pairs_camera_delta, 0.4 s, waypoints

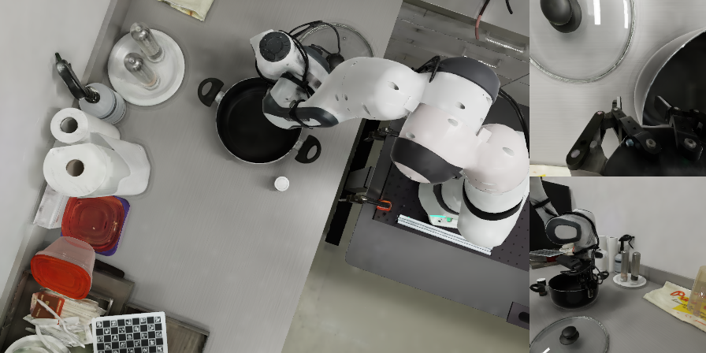R 31 -264 1417, 4 4 100, -33 95 -3, 54. Camera 1487, 0 -4 -100

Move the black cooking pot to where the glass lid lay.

position x=-5 y=-2 z=+2 rotation rx=+0.0 ry=-2.0 rz=+0.6 grip=-40
